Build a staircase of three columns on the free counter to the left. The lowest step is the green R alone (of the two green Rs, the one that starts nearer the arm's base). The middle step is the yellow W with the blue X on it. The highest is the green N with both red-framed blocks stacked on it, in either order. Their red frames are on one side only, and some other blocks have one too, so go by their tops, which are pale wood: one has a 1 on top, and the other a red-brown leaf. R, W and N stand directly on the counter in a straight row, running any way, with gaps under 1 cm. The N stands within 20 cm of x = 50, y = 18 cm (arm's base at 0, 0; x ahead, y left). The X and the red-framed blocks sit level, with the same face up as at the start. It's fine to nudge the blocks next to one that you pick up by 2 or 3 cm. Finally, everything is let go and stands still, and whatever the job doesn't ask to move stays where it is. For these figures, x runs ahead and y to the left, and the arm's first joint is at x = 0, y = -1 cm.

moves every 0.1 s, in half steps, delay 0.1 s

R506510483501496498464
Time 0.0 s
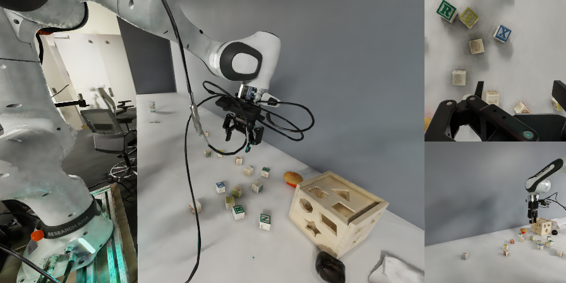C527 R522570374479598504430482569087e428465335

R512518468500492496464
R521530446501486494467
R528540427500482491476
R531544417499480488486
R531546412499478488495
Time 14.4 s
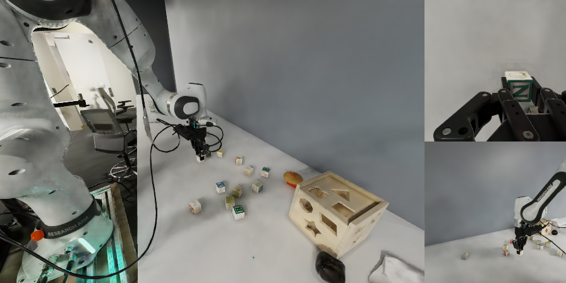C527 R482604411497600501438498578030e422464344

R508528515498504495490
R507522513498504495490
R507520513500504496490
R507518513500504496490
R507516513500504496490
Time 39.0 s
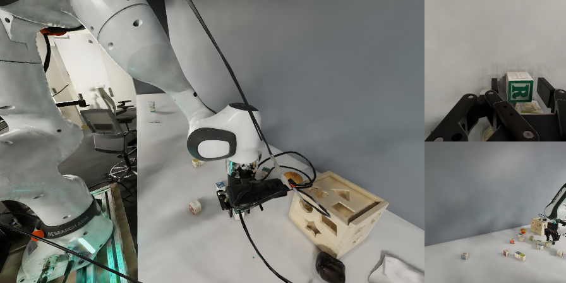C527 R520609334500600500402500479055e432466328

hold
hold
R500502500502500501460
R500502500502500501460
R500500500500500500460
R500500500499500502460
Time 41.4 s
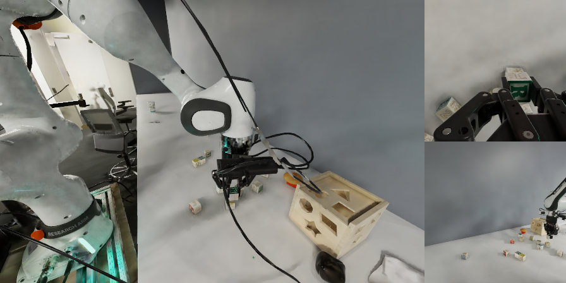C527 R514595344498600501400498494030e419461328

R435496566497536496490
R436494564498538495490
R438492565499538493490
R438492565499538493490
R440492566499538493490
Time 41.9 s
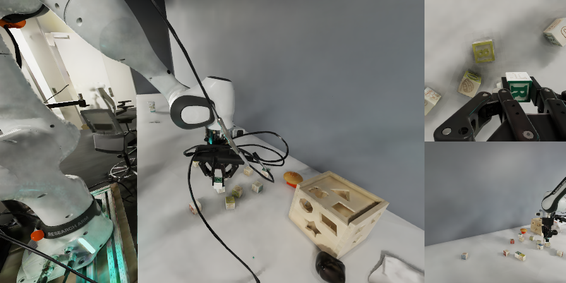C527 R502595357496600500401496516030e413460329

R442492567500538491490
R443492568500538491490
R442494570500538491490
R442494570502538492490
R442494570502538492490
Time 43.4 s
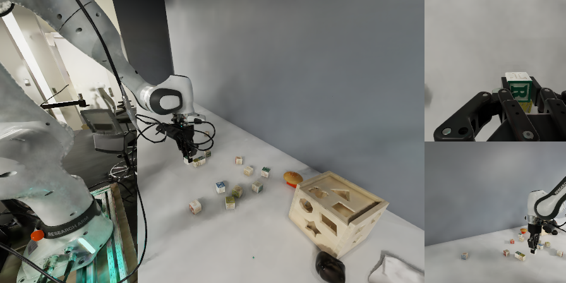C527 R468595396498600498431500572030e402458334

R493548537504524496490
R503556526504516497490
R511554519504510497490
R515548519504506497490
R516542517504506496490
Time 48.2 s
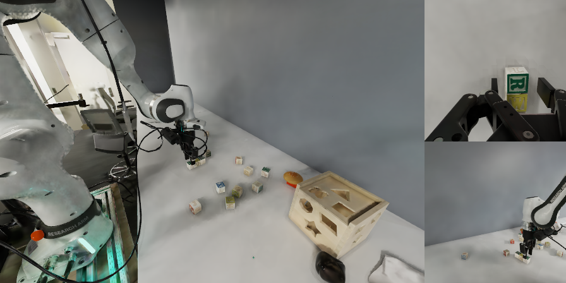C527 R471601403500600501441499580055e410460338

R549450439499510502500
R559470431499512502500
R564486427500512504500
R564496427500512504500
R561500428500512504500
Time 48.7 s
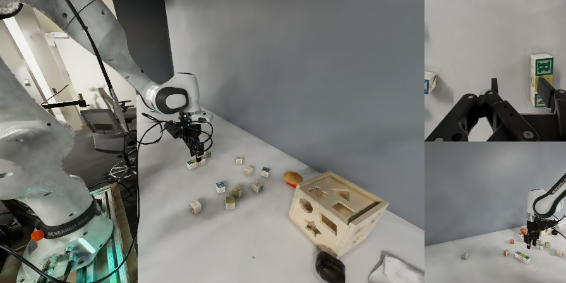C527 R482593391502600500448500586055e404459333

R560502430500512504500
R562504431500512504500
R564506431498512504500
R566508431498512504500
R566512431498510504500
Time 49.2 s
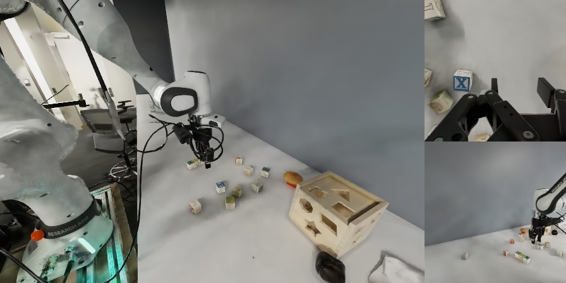C527 R492592379502600501457500590055e406459332

R549512448497506505500
R544516453497504505500
R541518458497504505500
R541520458
R533518465496502503500
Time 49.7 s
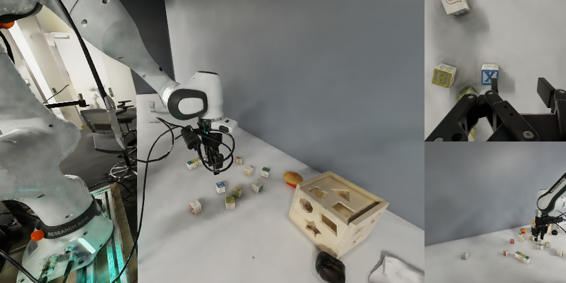C527 R501592370501600502464499593055e411459331

R526524471
R521528477496500503500
R519530480
R520530483499502502500
R522528484
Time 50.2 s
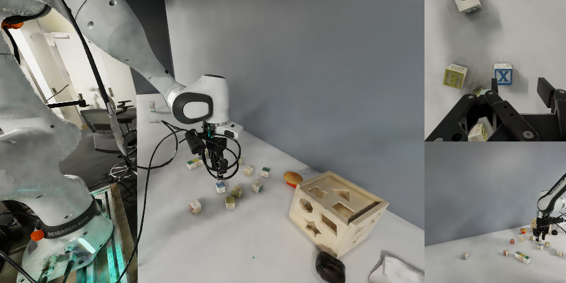C527 R504595366500600501466499594055e415460331

R523528485
R522528487498502499500
R520526488
R519522489
R515516492
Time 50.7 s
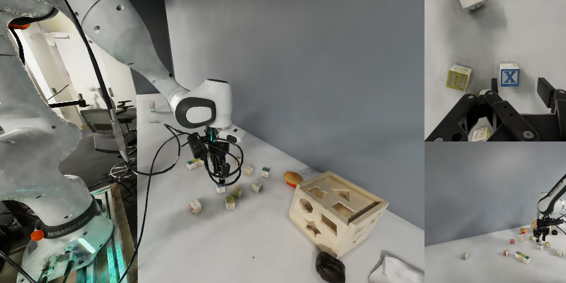C527 R505598364499600501467499595055e418461331

R514514494
R512512495
R512512495
R510510494
R506508496
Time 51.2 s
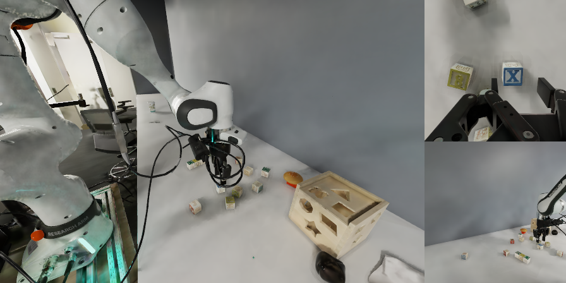C527 R507599364500600500467500594055e419461332

R504504500
hold
hold
R498498504
R496498503
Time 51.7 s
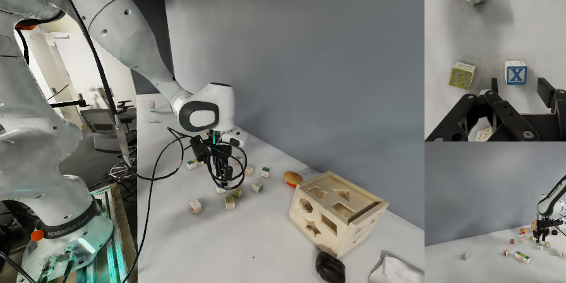C527 R507600364500600500467500595055e420462332

R496498503
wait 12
R496514498
R496526498
R496536498
R498542499
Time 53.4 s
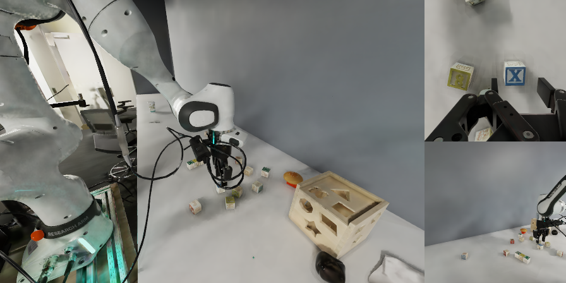C527 R507600364500600500467500595055e421462332

R500542500500498500500
R502534501
R502530501
R500528500
R498530499
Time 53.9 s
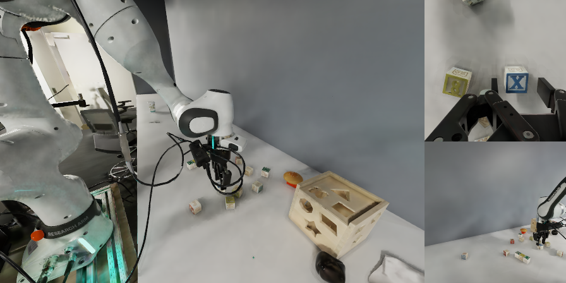C527 R506605364500600500467500594055e423463332

R496532498
R496530498
R499524497
R501518498
R503514499
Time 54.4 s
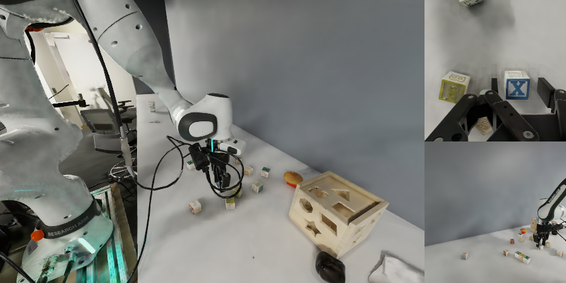C527 R505607364499600500466500594055e425463333

R503512499
R503512499
R501512498
R501510498
R501506498
hold
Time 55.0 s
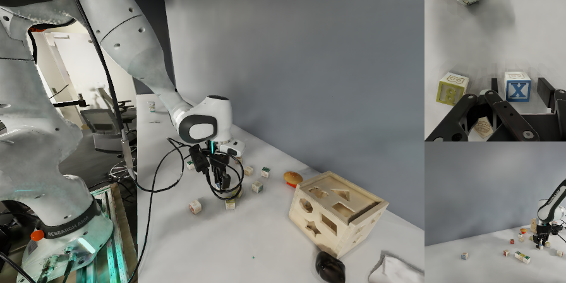C527 R506609364500600500466500594055e426464333

hold
hold
hold
hold
hold
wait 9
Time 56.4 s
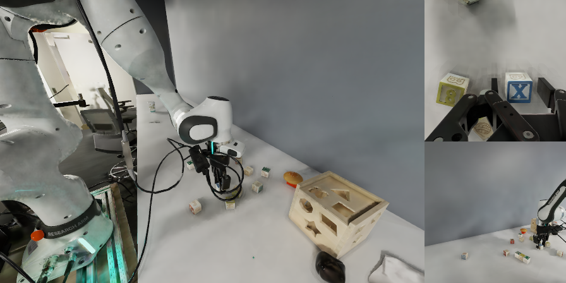C527 R506609364500600500466500594055e427464333

R501498498500500500460
R500498500500500500460
R498498499500500500460
R498500499500500500460
R498500499500500500466
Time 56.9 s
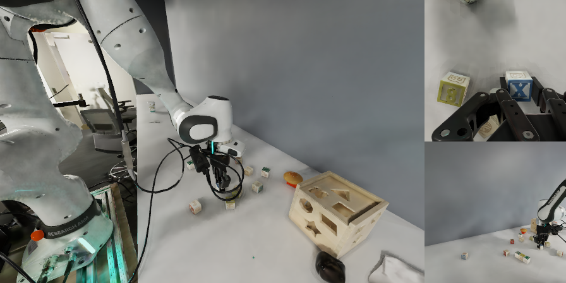C527 R506609363500600500467500594029e426464333

R498500499502500501471
R498500499502500501471
R498500499502500501471
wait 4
R494480499
R488460496
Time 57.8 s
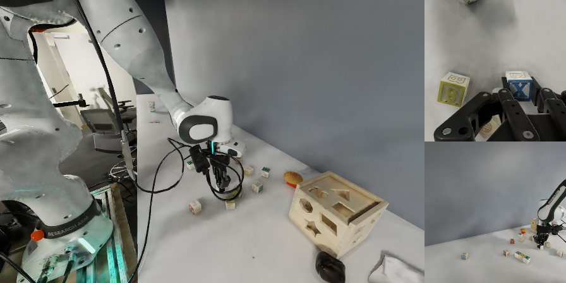C527 R506609364500600501467499594029e425463333

R483436503
R477418511
R465420534497492501490
R454432555497486501490
R447454574499482502490
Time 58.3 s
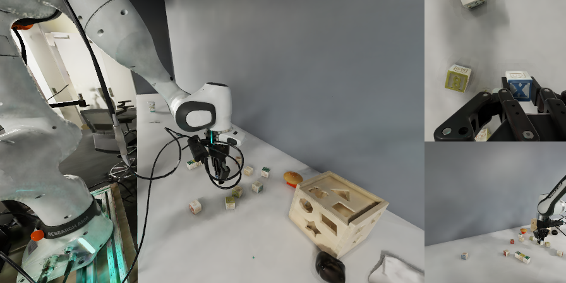C527 R504597367501600501465500594029e417461332

R442474580499482502490
R440488579499484502490
R439494577499484502490
R439496577499486502490
R439496577497486501490
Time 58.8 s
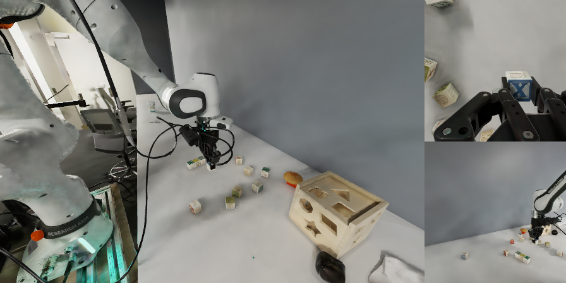C527 R495593382501600501453499588029e411460333

R439496577497486501490
R439494577497486501490
R439496577497488501490
R441496578497488501490
R445502573496490503490
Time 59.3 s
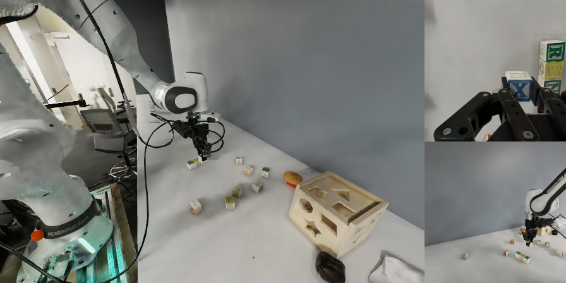C527 R485593397501600501443499582029e409459335

R453508566496492503490
R463510555496494503490
R477522542
R488532532
R496538525
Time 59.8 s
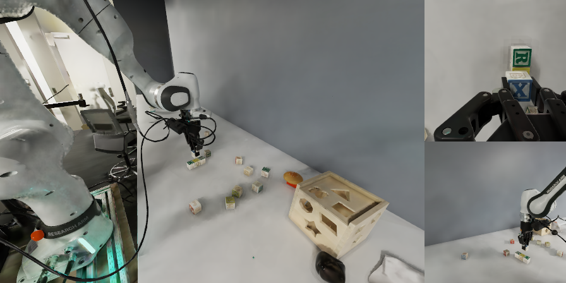C527 R477593405500600501438499579029e408459337

R502538523
R506534523
R505532525
R505528525
R506524523
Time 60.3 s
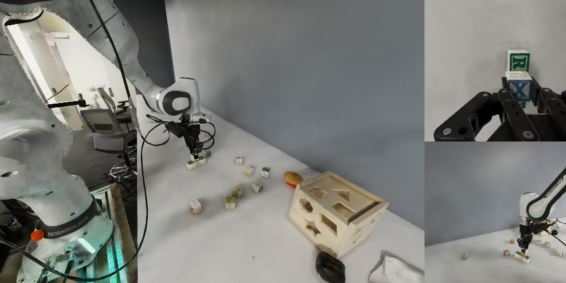C527 R476598406499600500438499579029e412460339

R507522521
R507518521
R506518519
R506514519
R506512519
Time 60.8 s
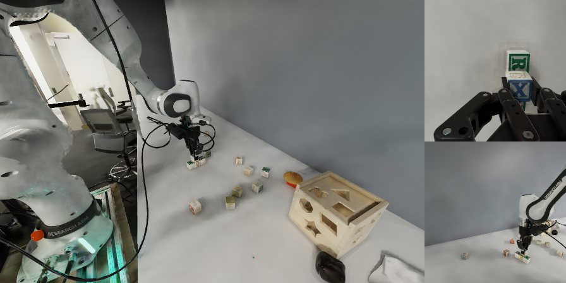C527 R476600406498600500439499579029e414461340

R506512519
R506510519
R505510516
R504508511
R504504506
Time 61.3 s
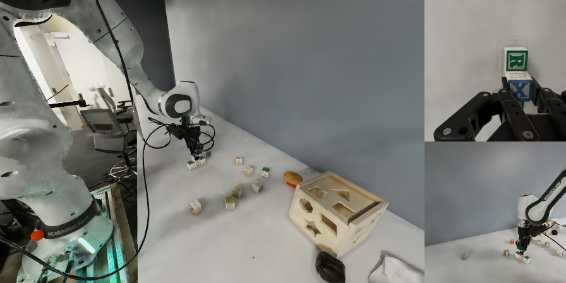C527 R477601408500600500439500579029e415461340

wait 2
R497500496
R498500495
R498500495
R498500495
R498500495
R498500495
R498500495
R497500496
R497500496
R497500496
R498500495
R497500496
R497500496
R497500496
R497500496
R497500496
R497500496500500500526
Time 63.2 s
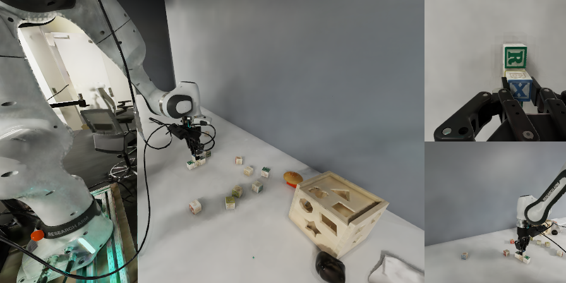C527 R477601409500600500439500579029e416462341

R497500496500500500526
R497500496500500500526
R503498499501500498519
R507492504503500499510
R508492506
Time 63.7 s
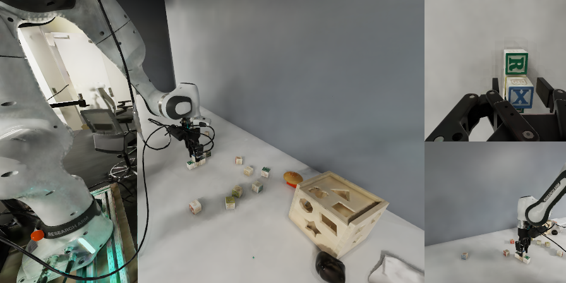C527 R476602408499600499439500579055e416462341

R508492506
R505494507
R504496506
R502498505
R500500504
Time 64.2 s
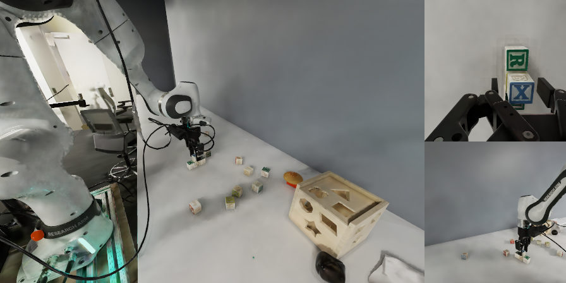C527 R477601408500600500439500580055e415462340

R500502504
hold
R498480499
R494460495
R507442490
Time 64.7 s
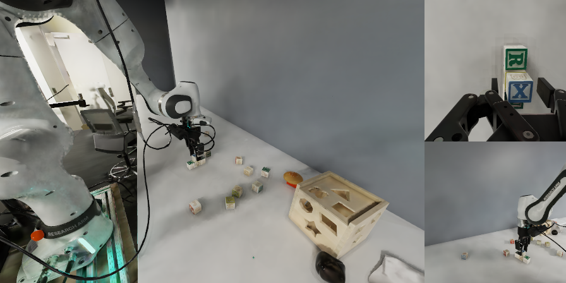C527 R477600408499600501439499579055e415461340

R522432482
R548444475496498500500
R571464471
R585488469496496503500
R592504468496496503500
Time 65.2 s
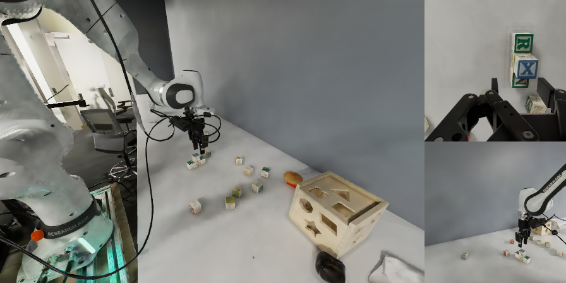C527 R486590406501600503439499579055e412460338

R596516470496496504500
R596524470494494504500
R595526472493494505500
R597526473493494505500
R597526473494494504500
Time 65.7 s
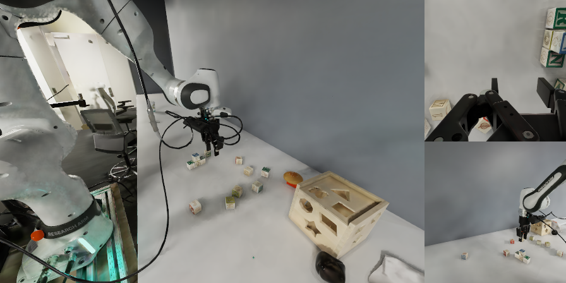C527 R502591400501600503437498578055e420463338

R598524471492494503500
R599524469492494503500
R599524469492494503500
R599526469494494504500
R599526469494494504500
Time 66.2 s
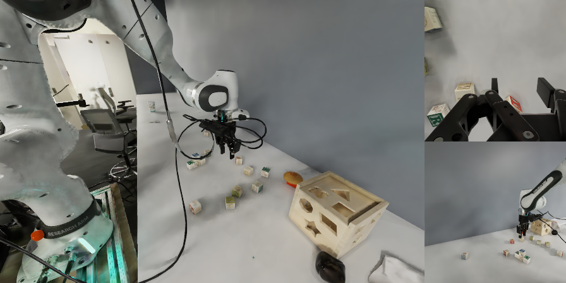C527 R519592395502600504435498576055e430467339

R572524478493494505500
R566524480491496504500
R558524482492496503500
R558524482492496503500
R545522482492496503500
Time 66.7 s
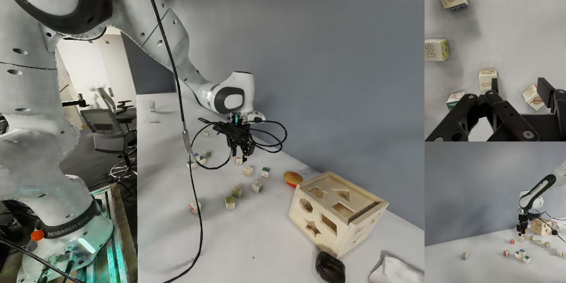C527 R530594392501600504434498575055e438471339

R540524482492496503500
R533526483492496503500
R530526484492496503500
R528526485492498503500
R526526484492498503500
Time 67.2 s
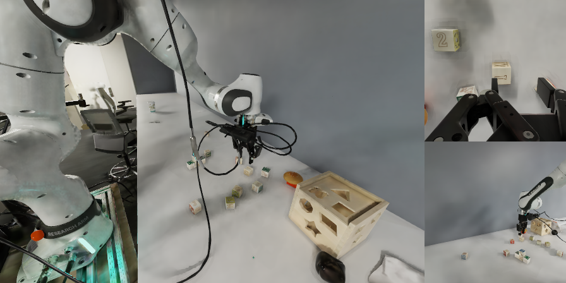C527 R536596391501600504433498574055e442474340

R523526485492498503500
R523526485492496503500
R522524484492496503500
R516520486492498503500
R513518488492498503500
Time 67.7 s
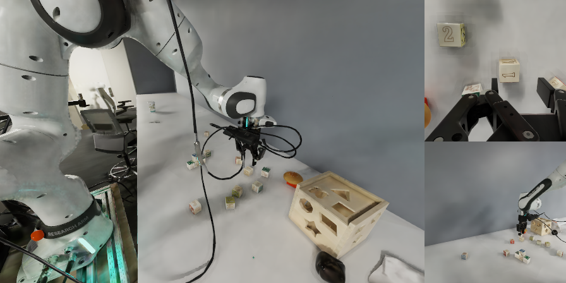C527 R539598390501600504432498574055e445475340

R508516488492498503500
R505514489492498503500
R505514489492498503500
R504514488492498503500
R505514491492500503500
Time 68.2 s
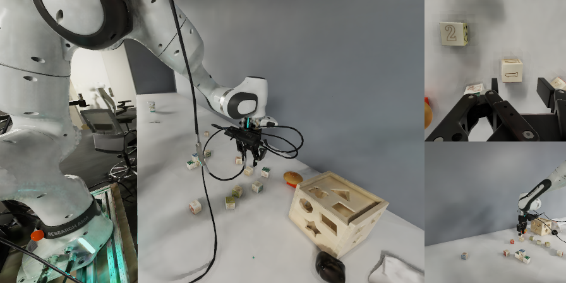C527 R540598389500600503432498573055e446476340

R504510496
R503506499
hold
R498498504
R496496503
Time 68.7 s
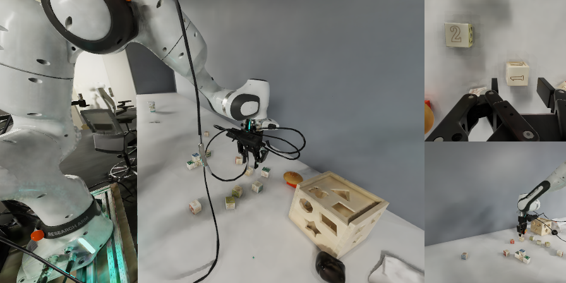C527 R541600389499600500431499573055e447478341

R497496501
hold
R499498497
R497498496
hold
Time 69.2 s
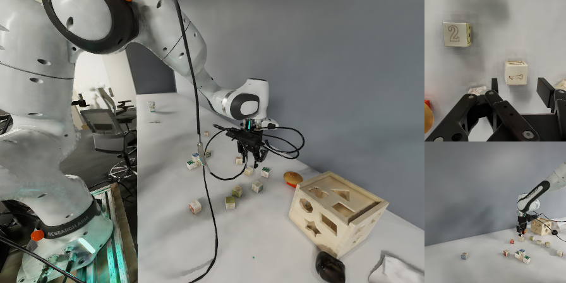C527 R541600389499600500432500573055e447478341

hold
hold
hold
hold
hold
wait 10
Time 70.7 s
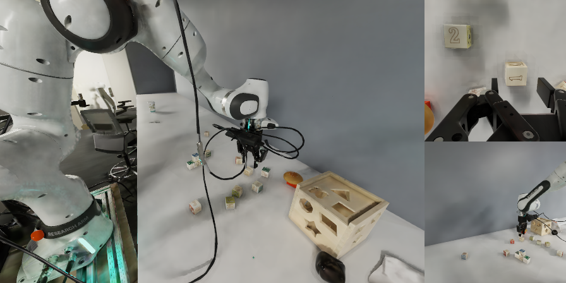C527 R540600388499600500432500573055e447477341

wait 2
R501516503
R501528503
R501536503
R504540504
R510542507
R512534506
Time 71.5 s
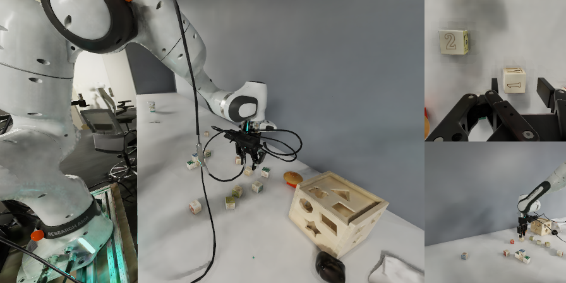C527 R538602388498600499432499573055e447478341

R512532506
R512530506
R512532504
R512534504
R512530504
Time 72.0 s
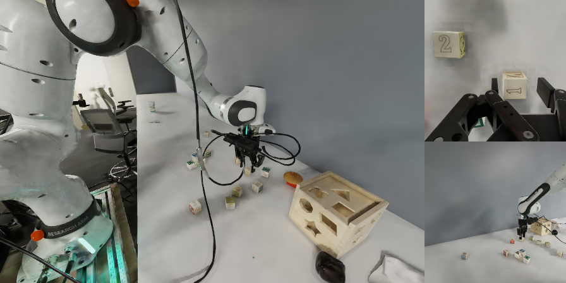C527 R537606388498600499431499573055e448479341

R513524505
R513520505
R515516505
R515516505
R512514506
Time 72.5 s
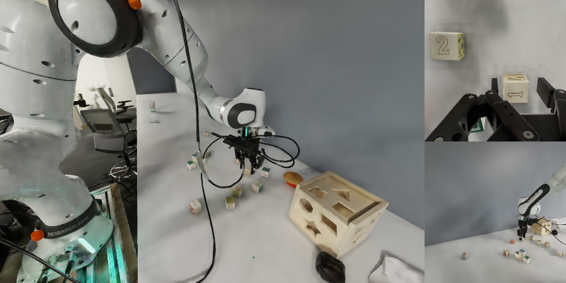C527 R538607388499600500432499573055e449479342

R509510505
R506506505
R506500505
R507496504
R505496503
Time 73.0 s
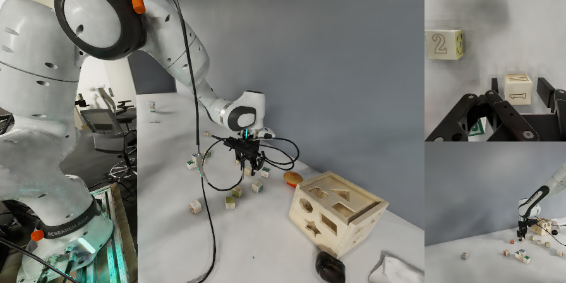C527 R539609388500600500432500573055e450480342

hold
hold
hold
hold
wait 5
R498498499500500500460
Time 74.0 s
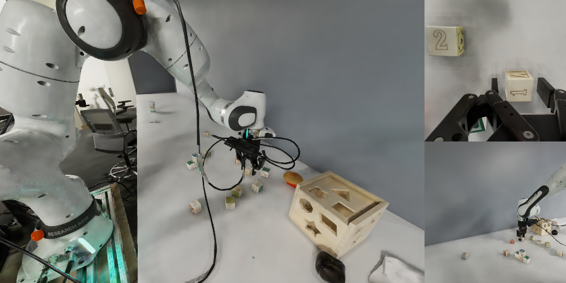C527 R539609389500600500432500573055e450480342

R498498499500500500460
R498498499500500500460
R498498499500500500460
R498498499500500500466
R498498499500500500470
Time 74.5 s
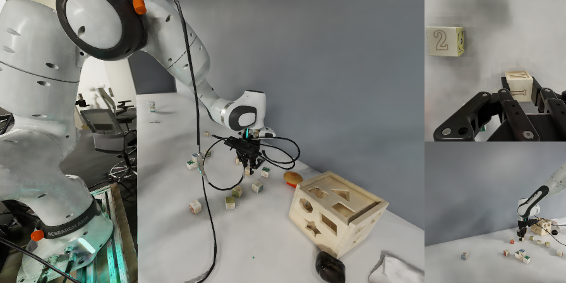C527 R539609389500600500432500573030e450480342

R498498499500500500470
R498498499500500500470
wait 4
R495480497
R491460495
R484434501
R477416506
R456420520
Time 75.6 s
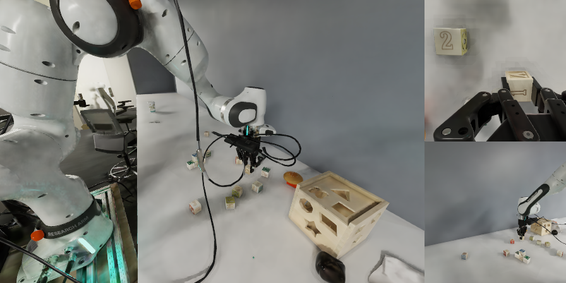C527 R539605388500600499432500573030e448479342

R438430534504504502490
R418454543504506502490
R409472548504506502490
R402486547504506502490
R399492545504506502490
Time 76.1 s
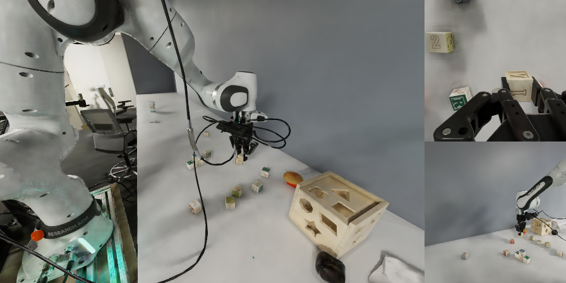C527 R529594396500600498433501574030e439472342

R400494543504508500490
R402494542507508499490
R406492544507508499490
R407492543507508499490
R409492543505508498490
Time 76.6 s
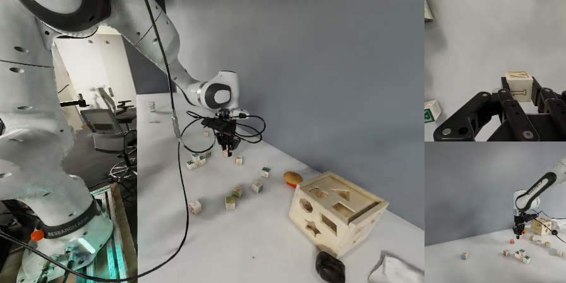C527 R513593404498600497435501576030e432468343

R408494545506506496490
R408496545506506496490
R406498544508506497490
R409504539508508497490
R416510534507508499490
